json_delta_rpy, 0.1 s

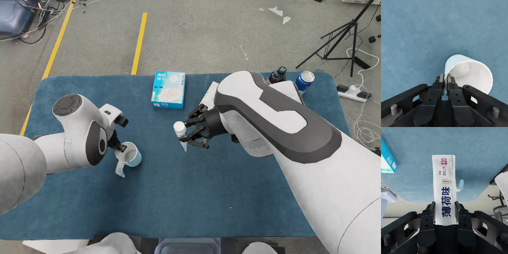R 378 26 259, -5 77 -64, -100 -5 1, 32. L 364 280 98, -2 -4 -100, -46 -89 5, 5. Camera 148 -15 866, 38 3 -93, 6 -100 -1

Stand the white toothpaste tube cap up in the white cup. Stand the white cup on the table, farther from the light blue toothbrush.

{"right": {"position": {"x": -0.4, "y": -0.4, "z": -1.4}, "rotation": {"roll": -0.2, "pitch": 0.1, "yaw": 0.0}, "grip": 0.00}, "left": {"grip": 0.01}}
